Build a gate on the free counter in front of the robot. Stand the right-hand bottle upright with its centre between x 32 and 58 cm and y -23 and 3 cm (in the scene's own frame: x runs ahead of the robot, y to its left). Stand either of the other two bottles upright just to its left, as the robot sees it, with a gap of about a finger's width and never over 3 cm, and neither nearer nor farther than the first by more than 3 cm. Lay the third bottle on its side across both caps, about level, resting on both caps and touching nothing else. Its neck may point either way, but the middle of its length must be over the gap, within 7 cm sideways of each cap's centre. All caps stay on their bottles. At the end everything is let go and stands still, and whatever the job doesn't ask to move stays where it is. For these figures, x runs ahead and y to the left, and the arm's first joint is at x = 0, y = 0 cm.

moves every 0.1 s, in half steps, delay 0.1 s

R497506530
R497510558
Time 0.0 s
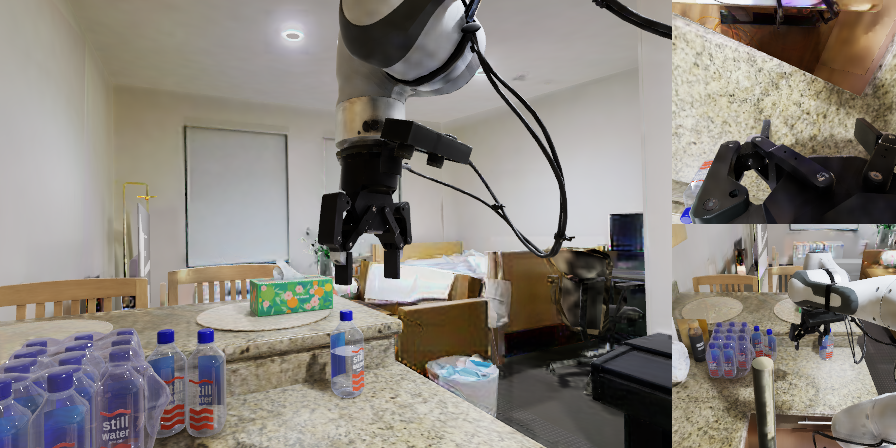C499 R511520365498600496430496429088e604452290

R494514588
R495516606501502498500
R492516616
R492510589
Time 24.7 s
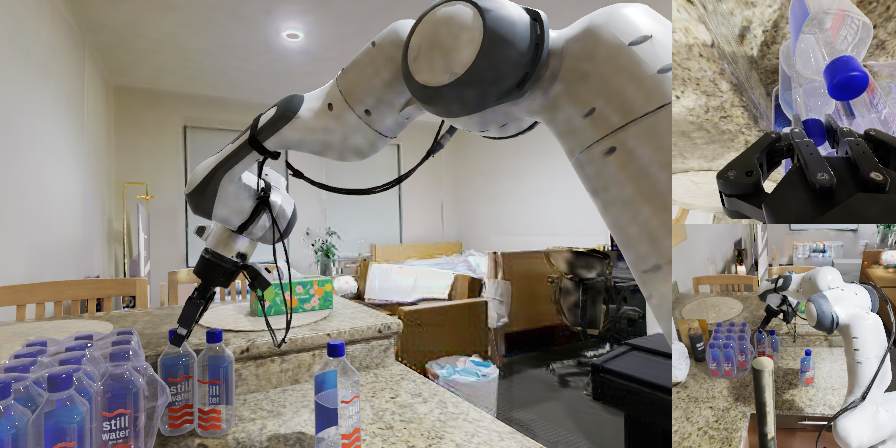C499 R427551422453588494513500401029e541462347

R500426491
R502416490
R506410492
R507408494499500493490
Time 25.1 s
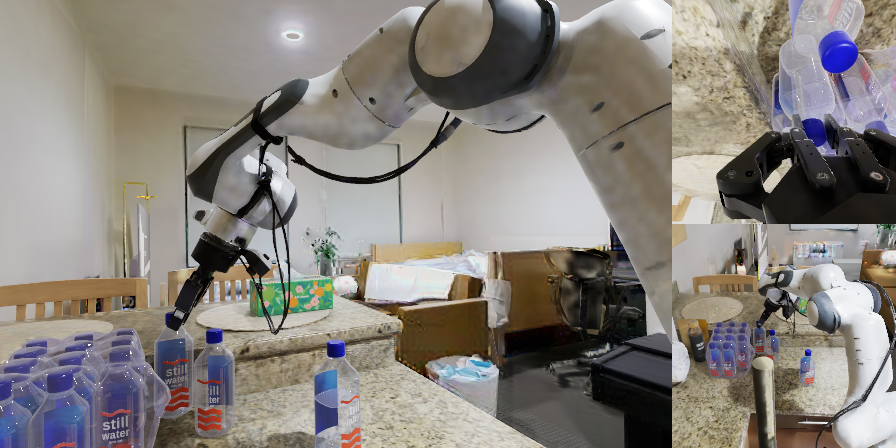C499 R426542421451587494514501401029e543461346

R508402497499500493490
R508398497499502493490
R510388498497502492490
R511382501498502490490
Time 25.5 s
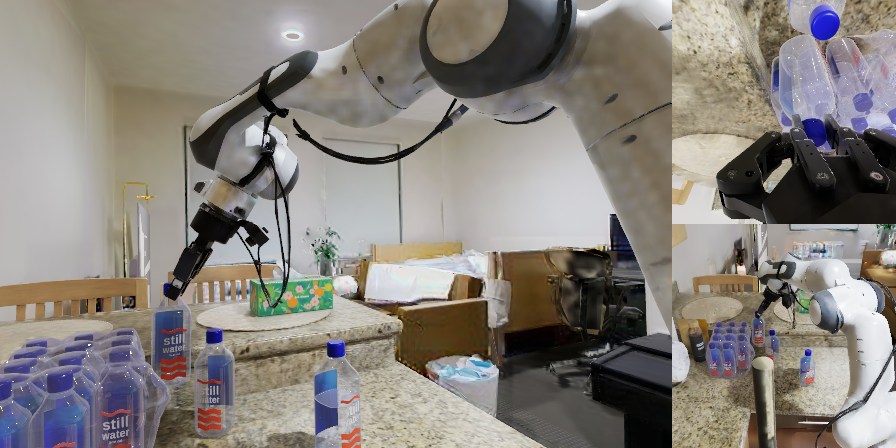C499 R426528420450586493515501401029e545459344

R516370494498502490490
R522362490500504491490
R540388472500504491490
R554416455500504491490
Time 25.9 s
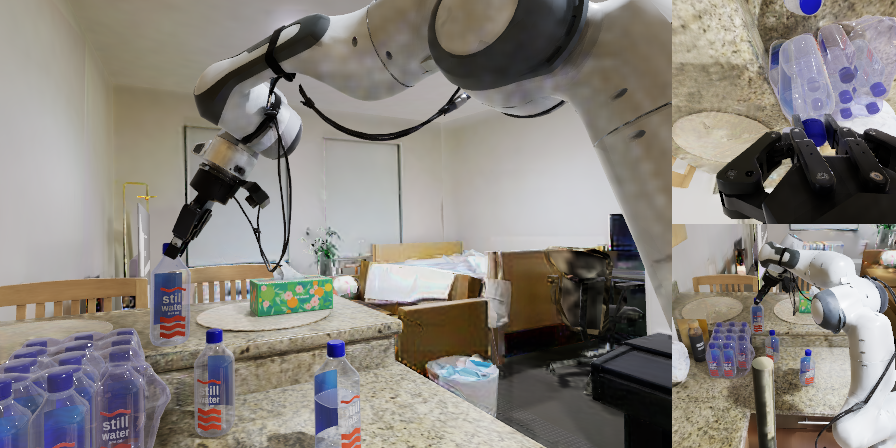C499 R426509419450586493516500401029e548457342

R566444445500504491490
R577474434498502490490
R585498423498500490490
R590510416498498490490
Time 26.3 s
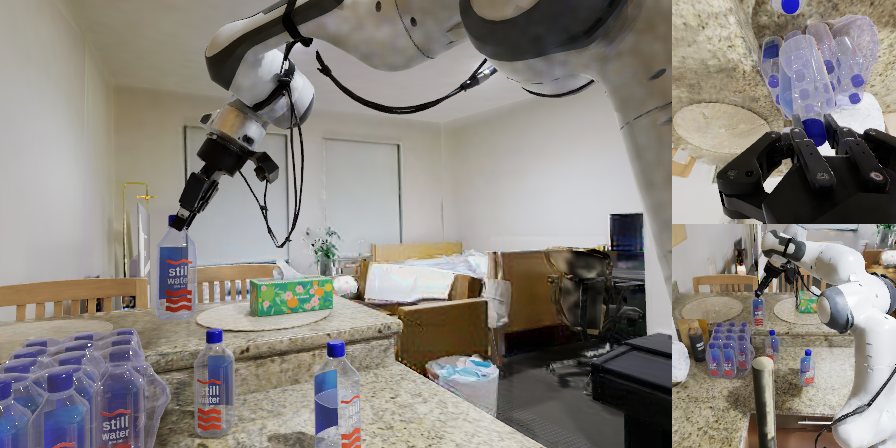C499 R432499413450586492516500401029e554453337

R594526416500498491490
R596534423503496493490
R595540430504496495490
R592552439504496495490
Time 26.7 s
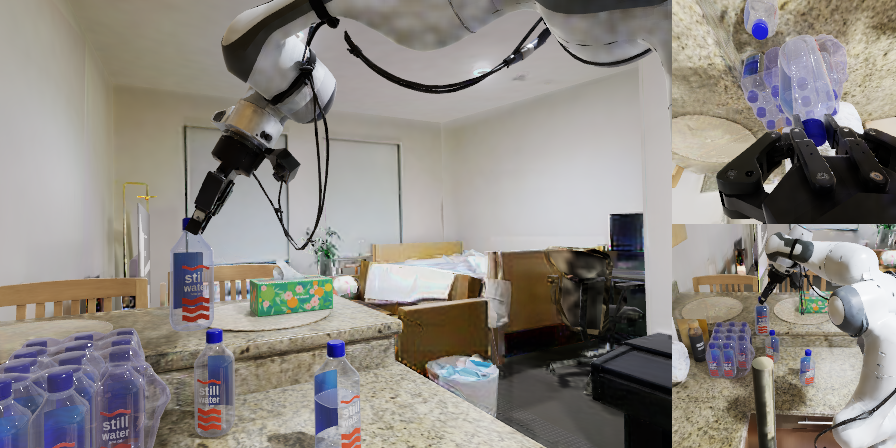C499 R443502403453587490518498402029e563448329

R589560447
R587564455503496499490
R585566460
R582566466502496501490
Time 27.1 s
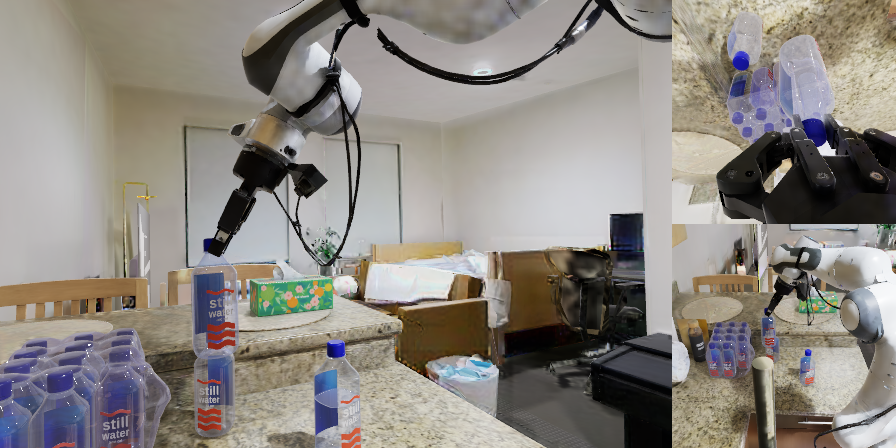C499 R455511396454588489520498402029e572445322

R580564467
R558542474
R558540474504498502490
R558542474503496504490
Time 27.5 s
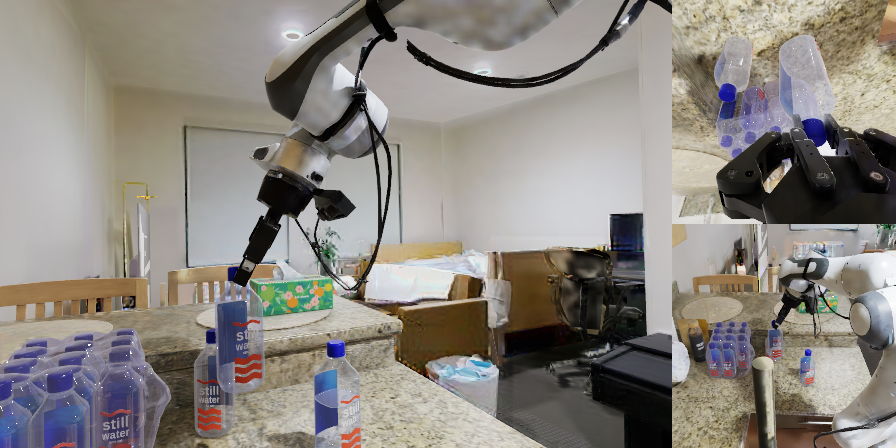C499 R464521392455589488522498402029e578445317

R566550473
R551536480
R554538479502498501490
R555542477
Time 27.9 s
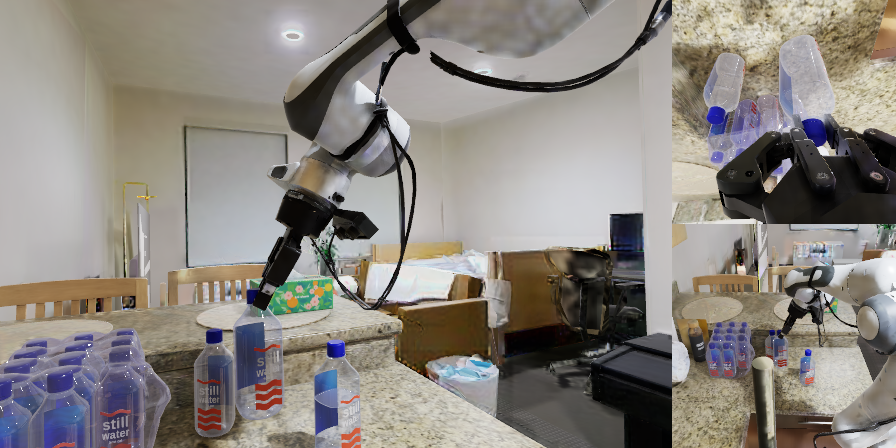C499 R472529389455588488524499403029e583445314

R560550475502496501490
R556558480
R547556484
R535548487
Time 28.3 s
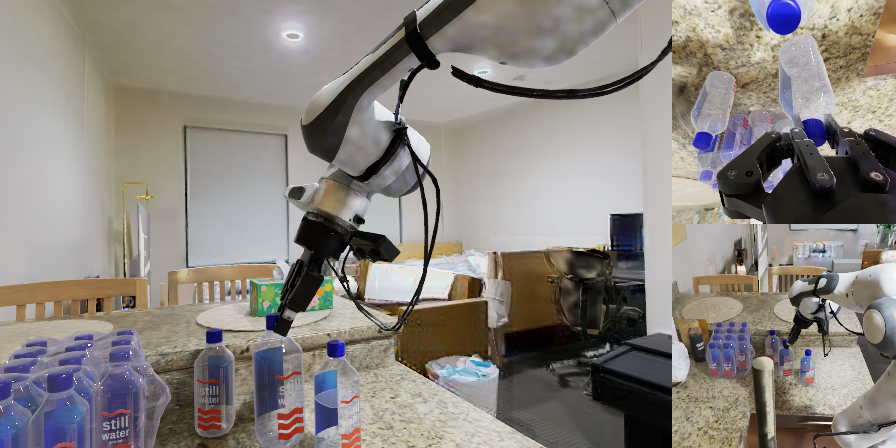C499 R480538386456589487526498403029e586445311

R522532490
R513524495
R507516499
R504514500
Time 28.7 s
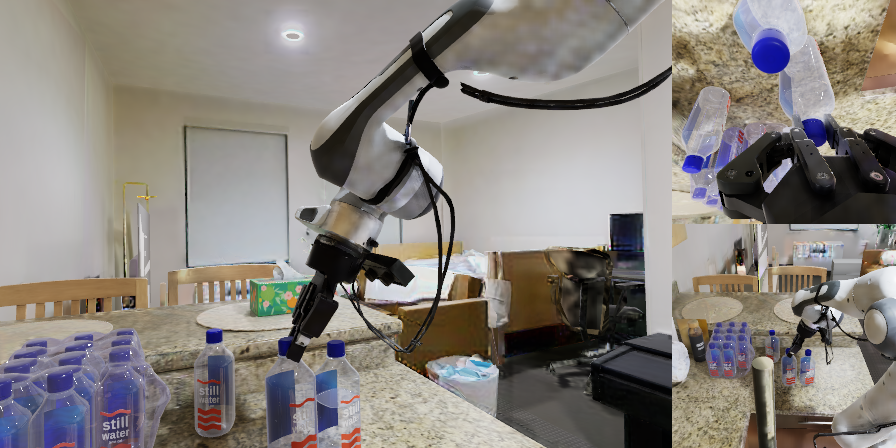C499 R484546384456589487526498403029e587445311

R502512501
R499508502
R496508503
R494508504
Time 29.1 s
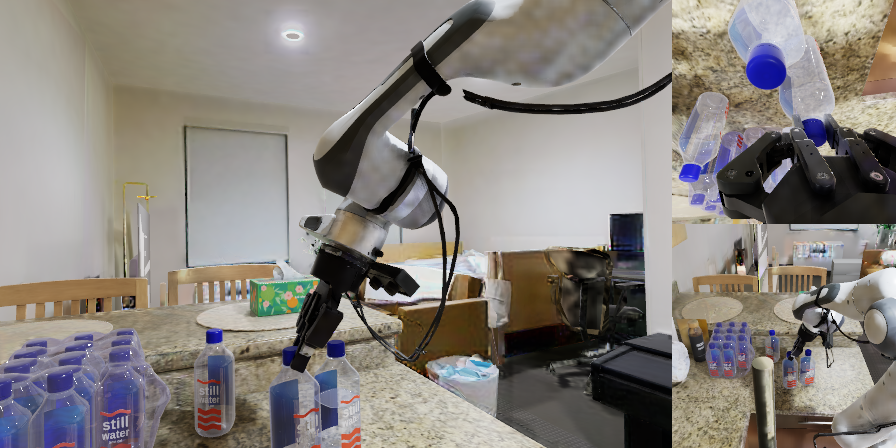C499 R485549384456589487526499403029e587445311

R492506503
R491506505
R489506504
R489502506
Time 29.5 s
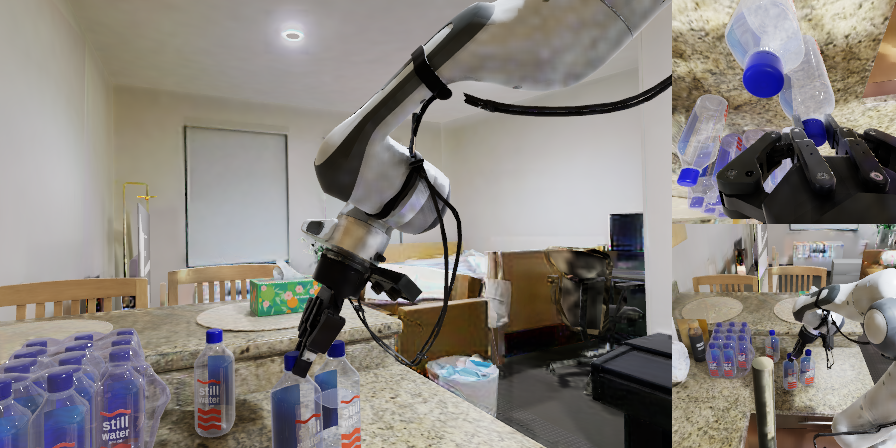C499 R486551384455589487526499403029e587445311

R489500506
R489496506
R489496506
R489496506
R489496506
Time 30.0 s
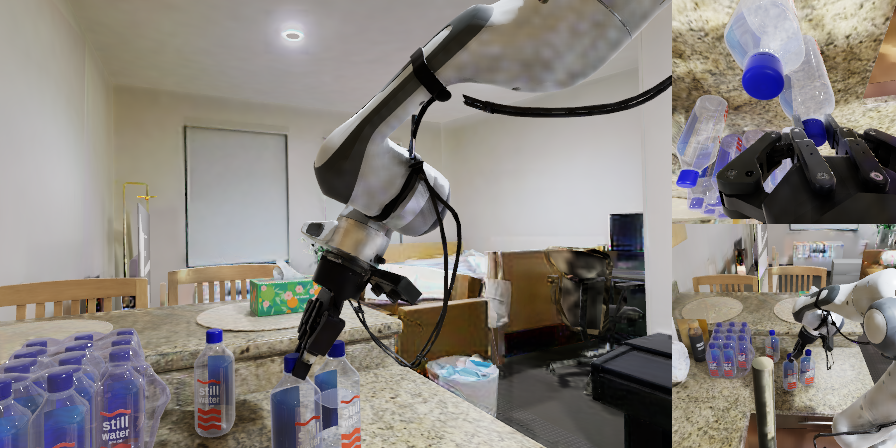C499 R486551384455589488526499403029e587445311

R491496505
R493496506
R495498506
R496498505
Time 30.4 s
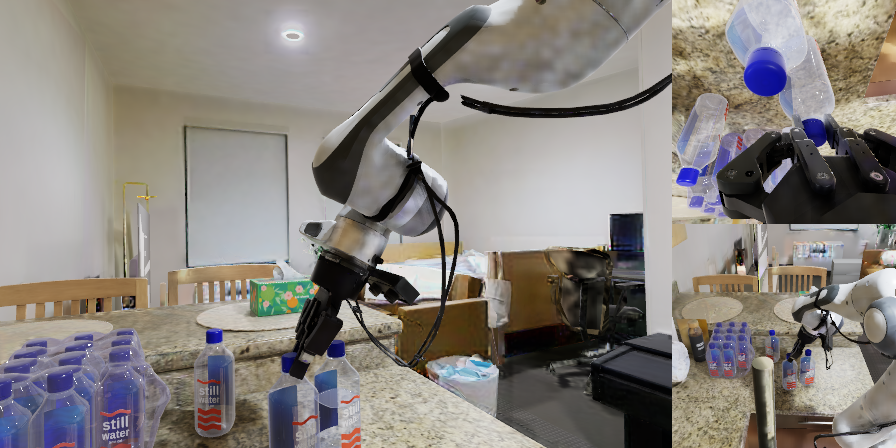C499 R485551384455588488526500403029e586445312

hold
hold
hold
R502498496
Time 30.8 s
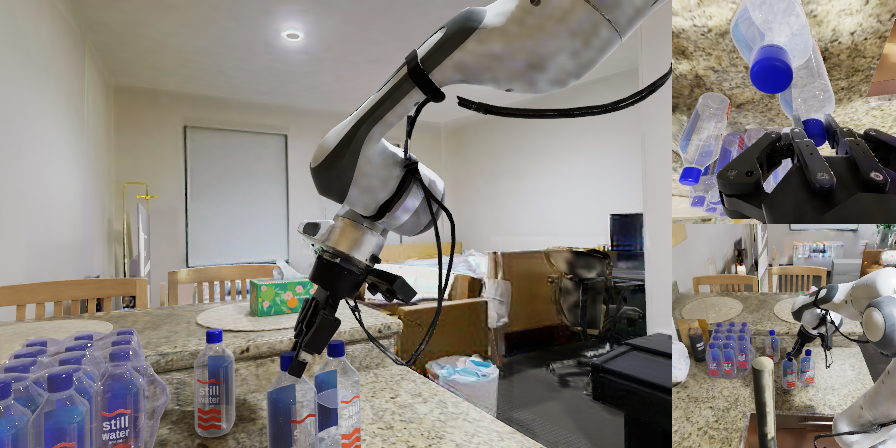C499 R484551385455588488526500403029e586445313

R502498496
R502498496
R502498496
R502498496
R502498496
R502498496499500502540
R502498496499500502540
R502478496500500500540
R503458499500500500540
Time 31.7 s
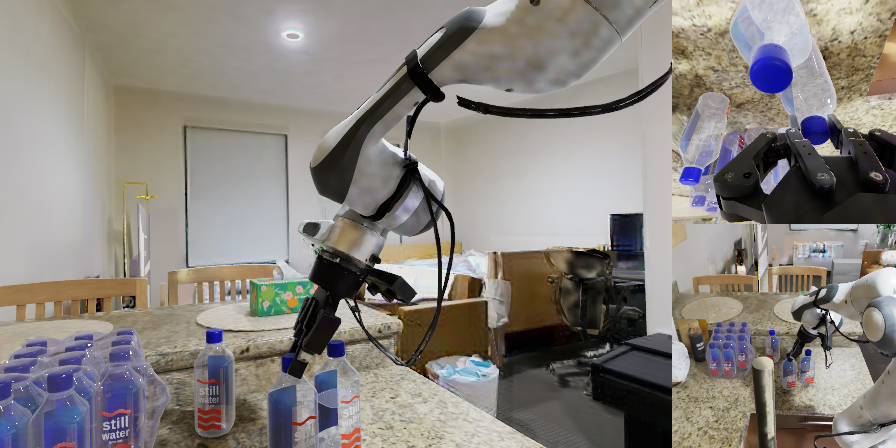C499 R484551385455588488526500403040e586445313

R495424515497498505540
R490400535497498512534
R485416561495496515526
R480444581494496517517
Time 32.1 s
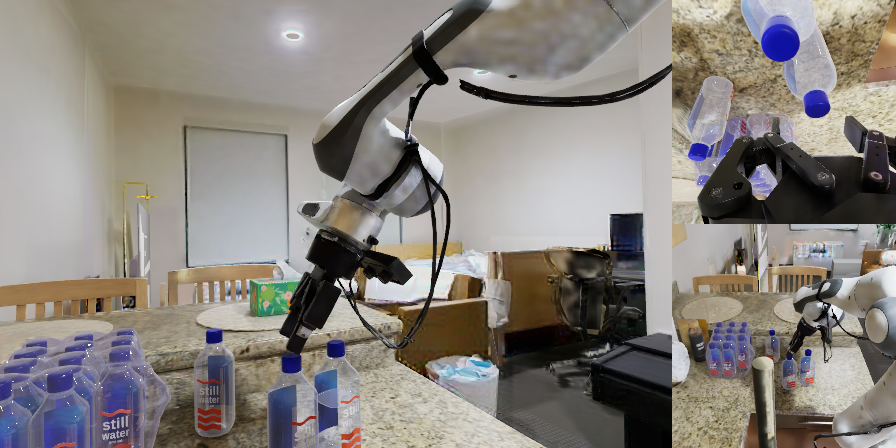C499 R482541387451586486527500404075e587445312

R471474590494494517508
R473500571496494509500
R465518574494494508500
R456522579494492508500
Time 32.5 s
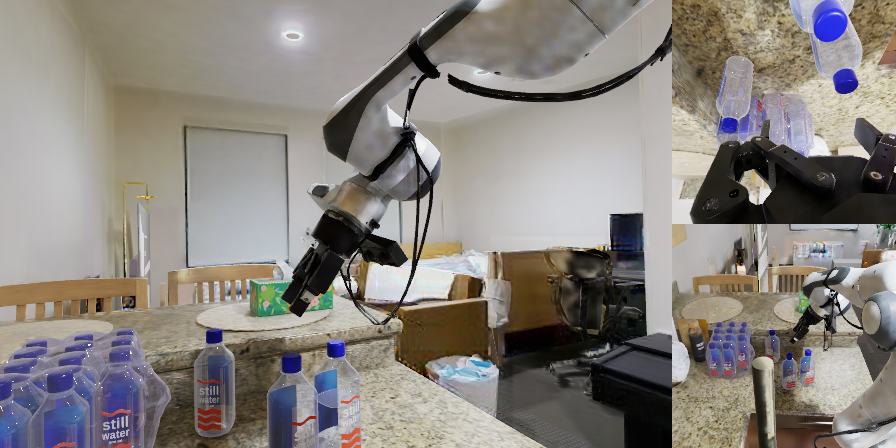C499 R480534397443580484527500404088e584445317

R453522591494492513500
R464520578496494509500
R462524582496494509500
R459526582495492511500
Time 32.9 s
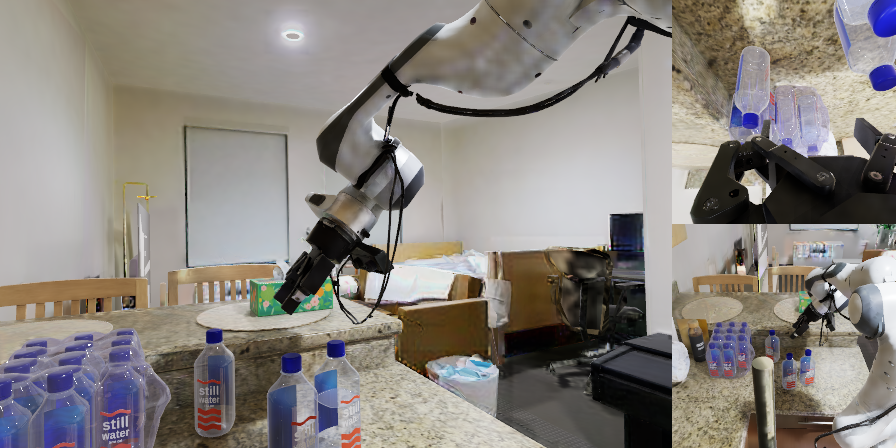C499 R475535408438576481529500404087e575446326

R455528592496492514500
R466526577496494509500
R465544570496494509500
R464554558495494511500
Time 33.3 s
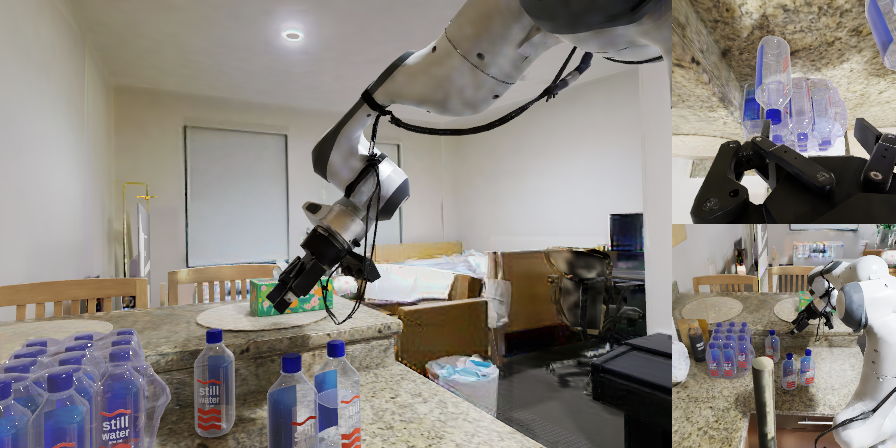C499 R469537417433571478531500405087e566448334

R463558551495494511500
R469558547496494509500
R479546536497496505500
R484540525498496504500
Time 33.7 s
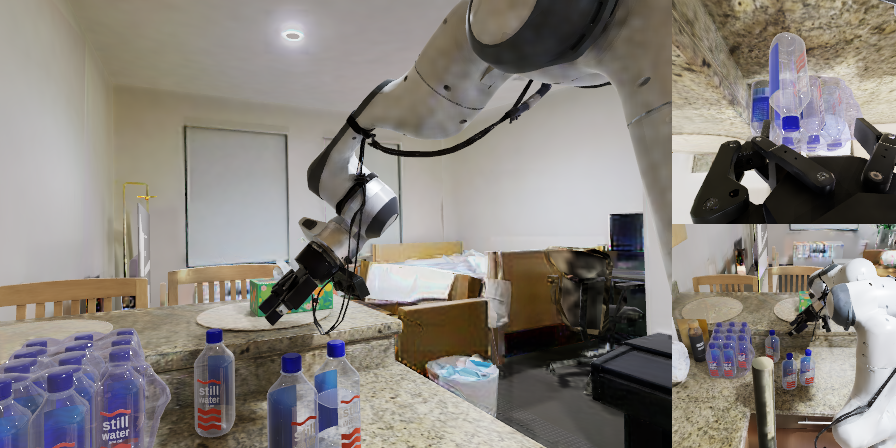C499 R464543423430567475533500406087e559452341

R486534516
R489532510498496504500
R489530508
R492532507
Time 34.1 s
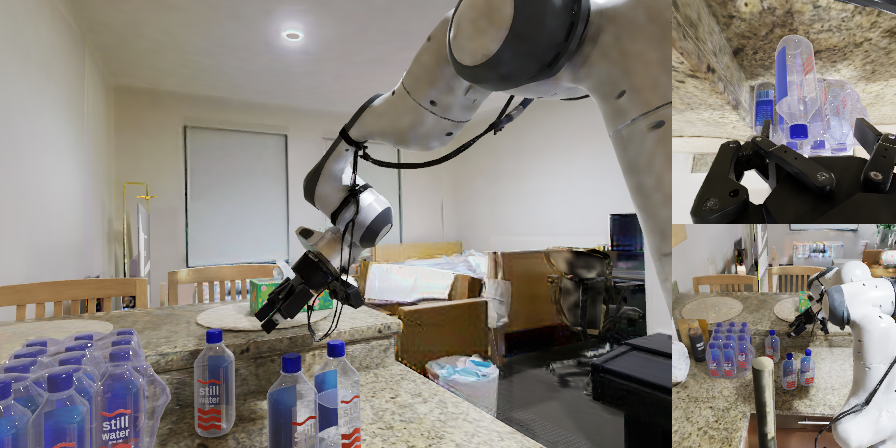C499 R462547425429566474534500406087e555454344

R492532507
R492532507499498502500
R494528508
R498524508
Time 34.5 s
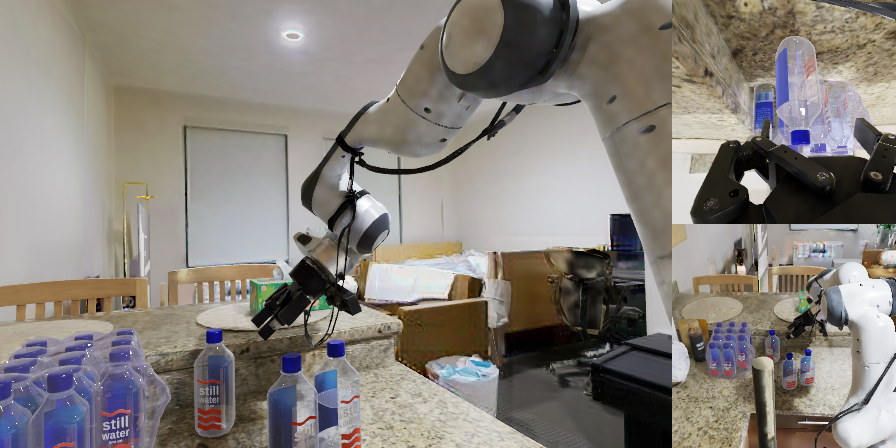C499 R460550425429565473535500406087e554455346

R500520509
R500516509
R501514507
R501514507
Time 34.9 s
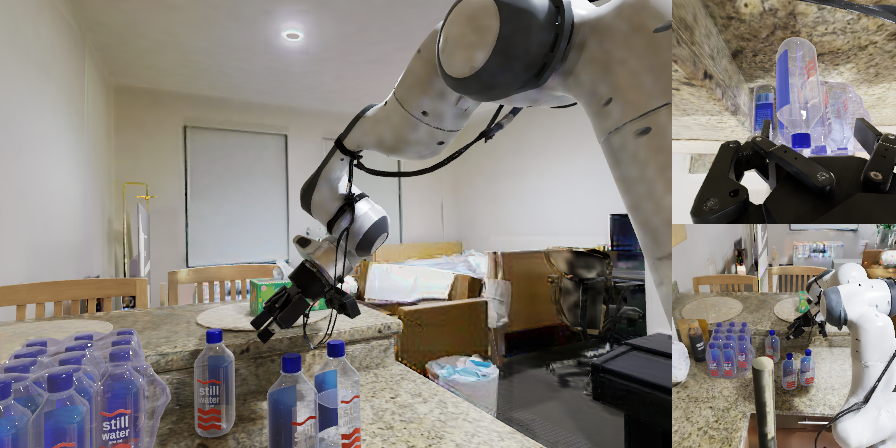C499 R460551425429565473535500406087e553456346

R501514507
R501514507
R501510507
R500506504
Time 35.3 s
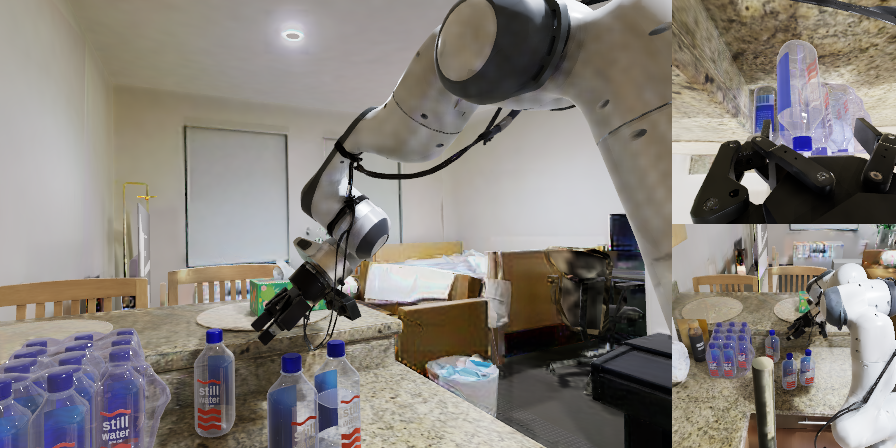C499 R460552426428565473535500406087e553456347

hold
hold
R499496497
R501496498
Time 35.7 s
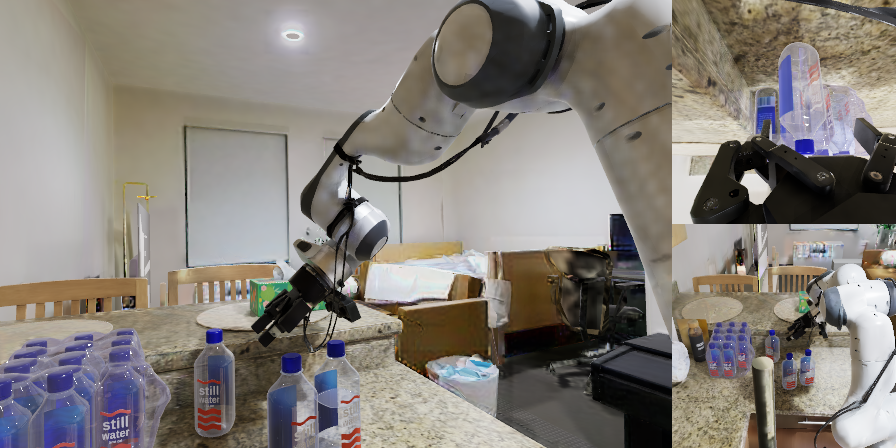C499 R460553426429565473535500406087e552457348

R502498496
R502498496
R502498496
R502498496
R502498496
R502498496
R483514490
R466530484
R445550476
R438566477
R441568484
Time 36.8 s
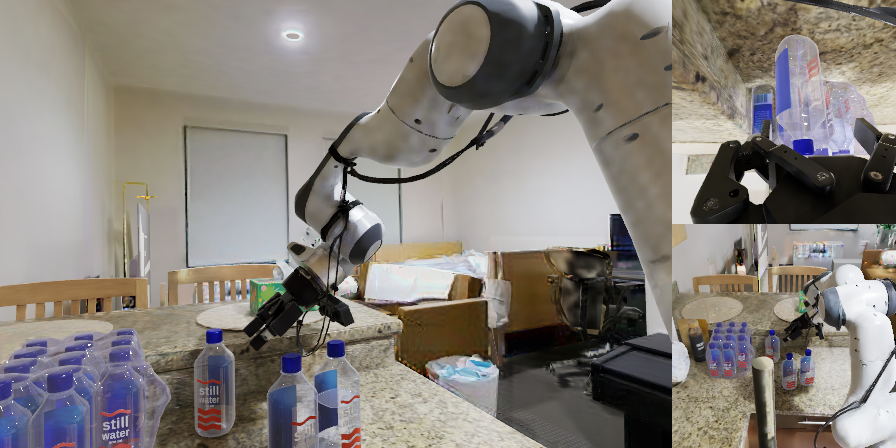C499 R455555423428563472536499407087e551458348

R447562491
R456550499
R464538507
R469532510
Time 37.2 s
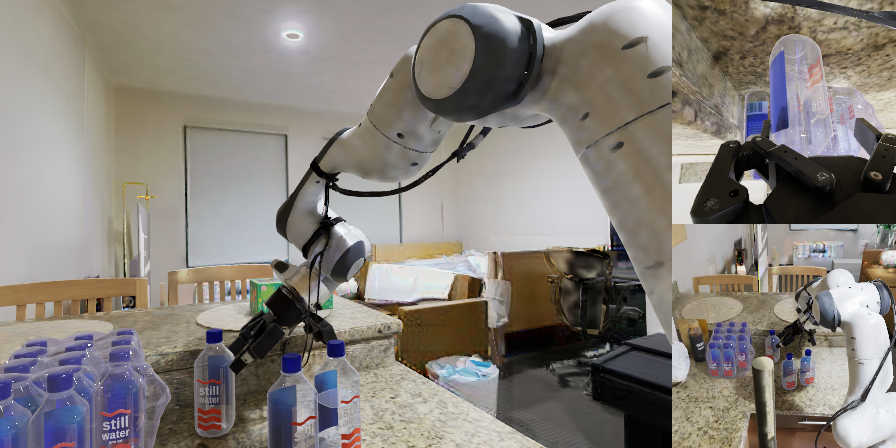C499 R448563419428563471536498407087e547461349

R475524510
R478522510
R479522508
R479522508
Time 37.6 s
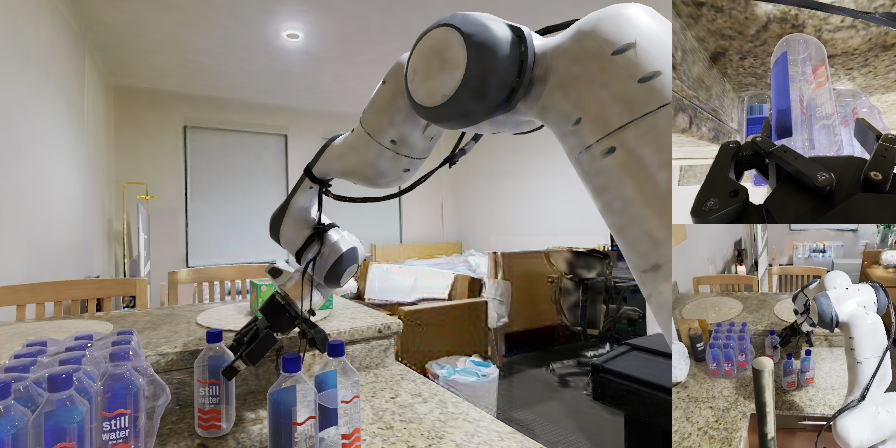C499 R446565419428563471536498407087e545462350

R479524508
R477526507
R481522509
R485518508
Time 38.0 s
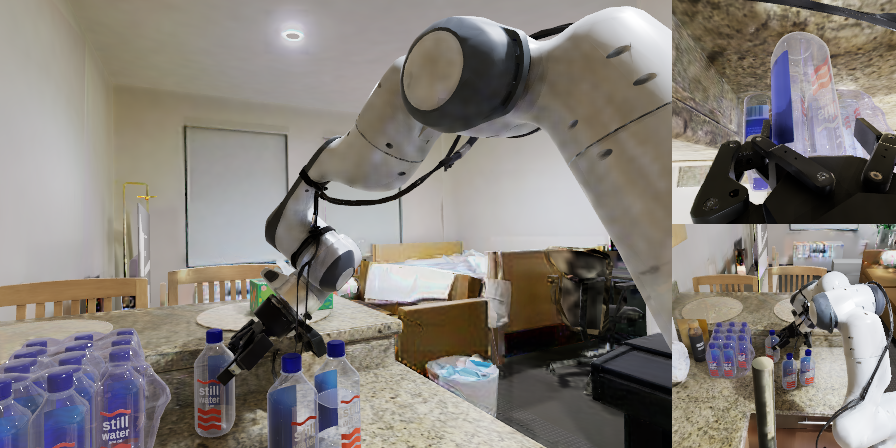C499 R444566418428563471536498407087e544463351

R490514511
R492512512
R492512512
R492512512
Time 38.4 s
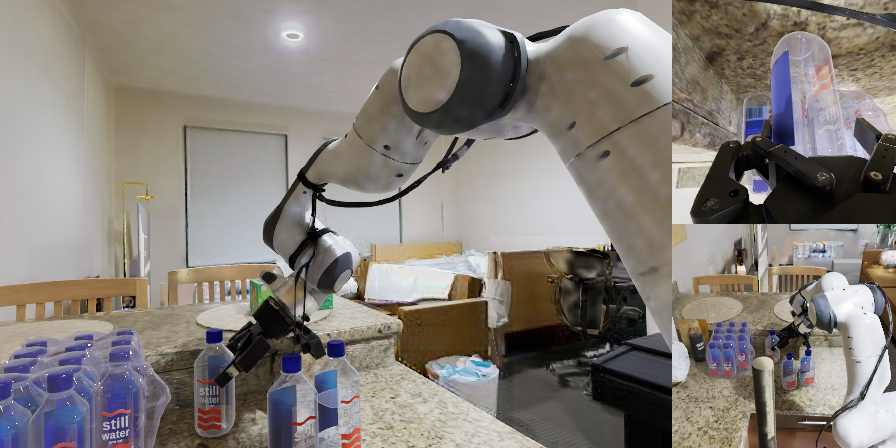C499 R443567418428564471536498407087e543463351

R493510510
R495508506
R496506503
hold
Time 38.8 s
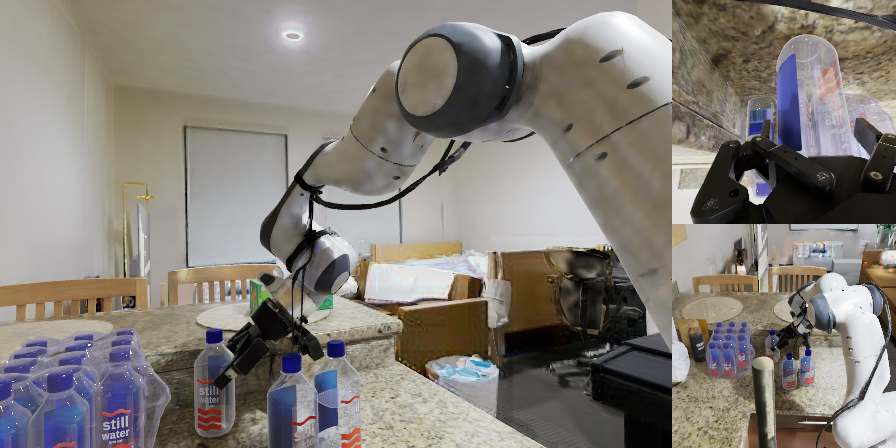C499 R442568419429564473535500406087e542464351

hold
hold
hold
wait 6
R501498498499500502460
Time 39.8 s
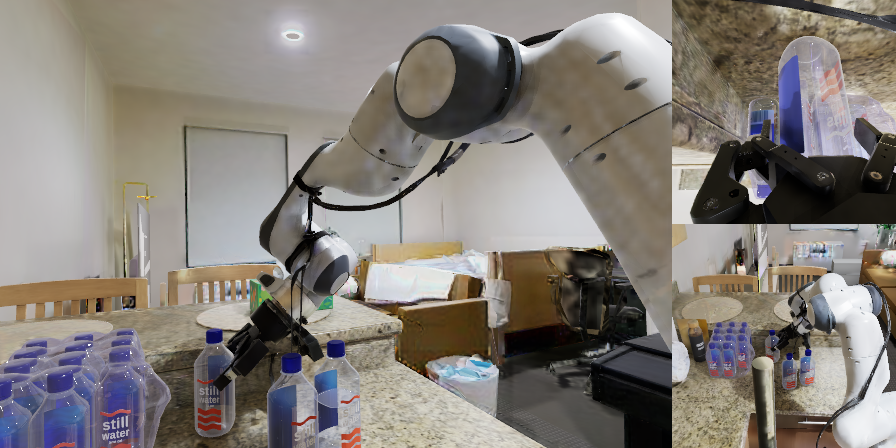C499 R442569420429565473535500406087e542464351

R501496498499500502460
R502498496499500502460
R502498496498500499460
R504500497498500499460
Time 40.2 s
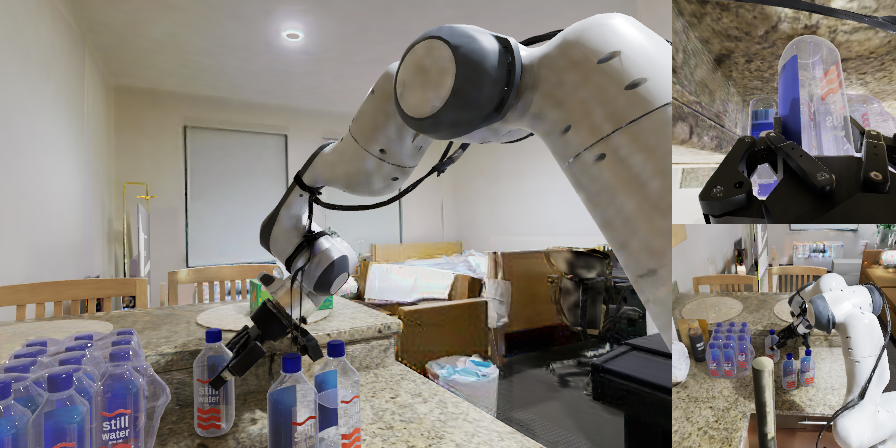C499 R442568420428564474535500406067e542464351

R504500497498500499460
R504480497498500499460
R504462497498500499460
R504442495504494486490
